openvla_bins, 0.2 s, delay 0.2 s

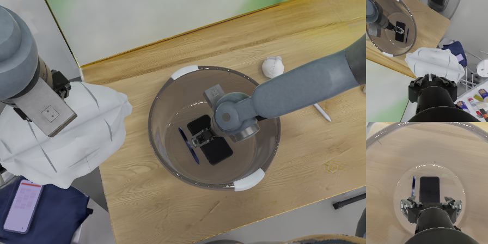R 85 45 985, -11 23 97, 87 -44 20, 103. L -241 -28 606, -15 14 98, -71 68 -20, 11. Camera 948, 0 -42 -91

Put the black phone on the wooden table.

128 129 131 128 128 128 254 128 128 128 128 128 128 0
